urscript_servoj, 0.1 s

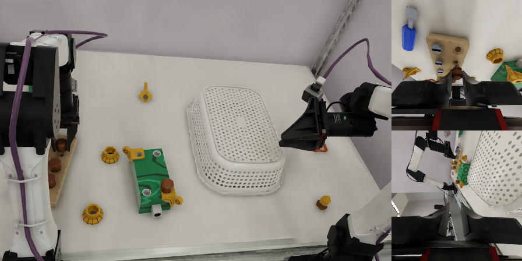R joints -16 88 57 -66 -76 -21, 240 -201 188, 23 94 -26, 18 -30 -94, 31. L joints -2 111 85 -65 -1 -3, 322 296 61, -2 1 -100, 3 -100 -1, 26. Camera -249 190 731, 66 -24 -71, -15 -97 19
servoj([-0.2748, 1.5290, 1.0031, -1.1543, -1.3178, -0.3700]) # right
rq_move(169) # right
servoj([-0.0308, 1.9415, 1.4834, -1.1281, -0.0180, -0.0560]) # left
rq_move(181) # left

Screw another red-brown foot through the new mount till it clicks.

rq_move(168) # right
servoj([-0.1544, 1.8639, 1.5652, -1.2945, -0.0129, -0.6343]) # left
rq_move(255) # left
